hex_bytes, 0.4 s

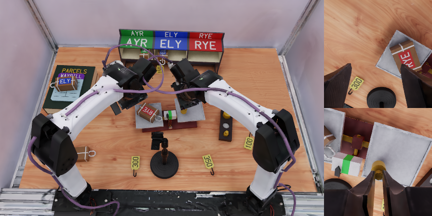R 81 821 493, -17 88 44, 93 0 36, 12. L -128 783 475, -29 85 44, 83 -1 56, 73. Camera 965, 0 86 50, 100 0 0

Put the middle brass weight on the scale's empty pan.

7FF7FC8068088007F6FFF800800800800800800316
